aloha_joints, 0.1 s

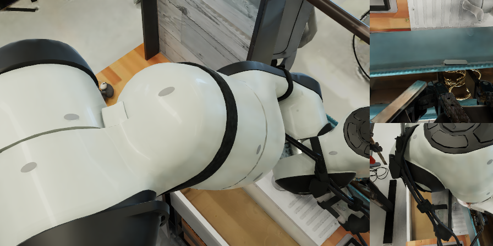R joints -17 60 2 -82 16 162 -34, 766 -204 267, 37 1 -93, -5 100 -1, 34. Camera 306 -251 1033, 30 38 -87, 79 -61 0
[-0.294, 1.042, 0.033, -1.431, 0.282, 2.822, -0.590, 0.39]

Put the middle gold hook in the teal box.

[-0.297, 1.042, 0.036, -1.437, 0.283, 2.830, -0.595, 0.00]
